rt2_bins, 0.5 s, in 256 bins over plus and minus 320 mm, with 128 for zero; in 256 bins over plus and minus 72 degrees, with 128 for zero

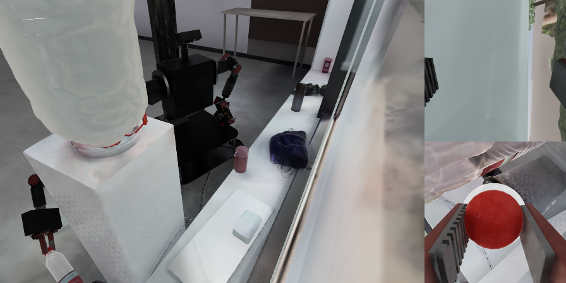R 335 -937 348, 80 -19 -57, -43 49 -76, 30. L 352 40 617, 79 -35 50, 56 10 -82, 69. Camera 1113 -736 1239, -61 51 -60, 64 76 0

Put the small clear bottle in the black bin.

0 173 128 154 108 115 145 200 128 128 128 128 128 128 0
